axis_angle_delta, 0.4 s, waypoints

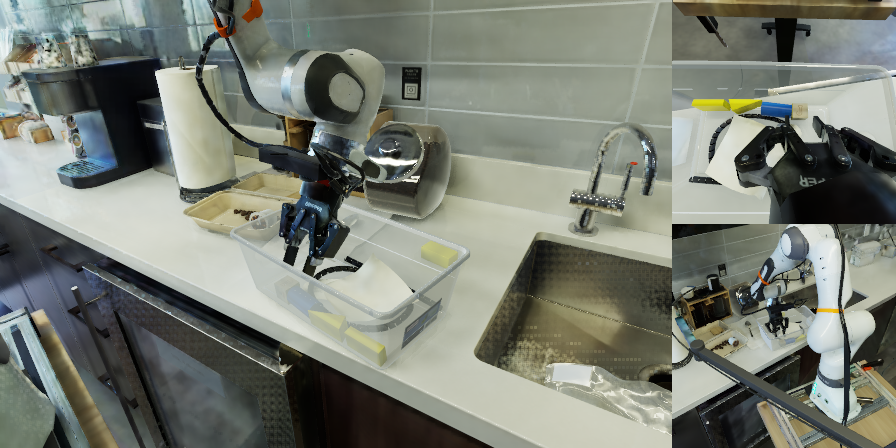R 424 23 54, -51 0 -86, 0 100 0, 46. Camera 81 -439 419, 61 65 -45, 71 -70 -6

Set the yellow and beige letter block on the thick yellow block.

position: -0.9 0.1 -1.3; rotation: -0.52 -0.16 -0.84 0.5
